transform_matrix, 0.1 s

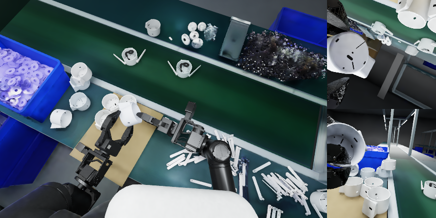R 337 206 201, 13 95 -28, 8 -29 -95, 6. L 312 244 230, 99 -11 -9, 13 41 90, 92. Camera 174 39 897, 30 11 -95, 34 -94 0
right matrix: 0.988 0.085 0.133 0.337 -0.103 -0.288 0.952 0.206 0.119 -0.954 -0.275 0.201; gripper: 0.006
left matrix: 0.063 0.126 0.990 0.312 0.905 0.410 -0.110 0.244 -0.420 0.903 -0.089 0.230; gripper: 0.092

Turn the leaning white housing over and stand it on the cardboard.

right matrix: 0.986 0.110 0.126 0.336 -0.090 -0.291 0.953 0.207 0.141 -0.951 -0.277 0.200; gripper: 0.000
left matrix: 0.059 0.129 0.990 0.282 0.906 0.410 -0.108 0.257 -0.420 0.903 -0.092 0.231
